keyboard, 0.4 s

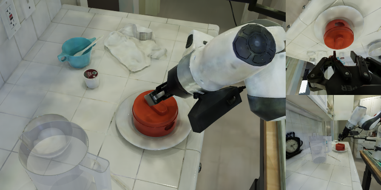R 38 596 549, -40 80 44, -76 -2 -64, 52. Camera 732, 0 74 67, 100 0 0

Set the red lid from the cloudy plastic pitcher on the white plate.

> f1 w2
